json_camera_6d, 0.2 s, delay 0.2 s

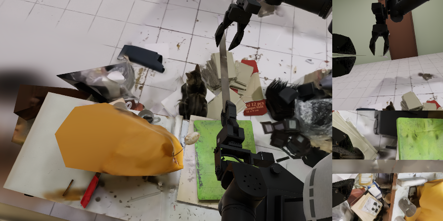R 240 -266 985, -27 74 62, -96 -24 -13, 48. L 211 -24 809, 11 -78 61, -24 58 78, 2. Camera 1050, 0 -38 -92
{"right": {"position": [0.240, -0.266, 0.985], "rotation": [-0.054, 0.627, -0.777, -0.963, -0.239, -0.127], "gripper": 0.048}, "left": {"position": [0.211, -0.024, 0.809], "rotation": [0.965, 0.232, 0.123, -0.238, 0.577, 0.781], "gripper": 0.002}}

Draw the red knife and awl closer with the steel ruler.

{"right": {"position": [0.241, -0.268, 0.984], "rotation": [-0.057, 0.627, -0.777, -0.963, -0.241, -0.124], "gripper": 0.050}, "left": {"position": [0.211, -0.024, 0.809], "rotation": [0.965, 0.233, 0.123, -0.239, 0.576, 0.782], "gripper": 0.000}}
